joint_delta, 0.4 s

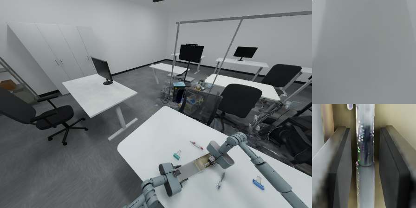R joints 144 -50 -118 -91 48 101 -89, 471 -432 20, 0 0 -100, 93 36 0, 16. L joints -100 -103 150 -89 2 38 19, 396 -188 25, 30 -78 -55, -94 -35 0, 75. Base. Camera 212 2 797, 79 0 -62, 0 -100 0

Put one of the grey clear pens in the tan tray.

R509503508484508530505499 L500500501500499500502459 B500500500
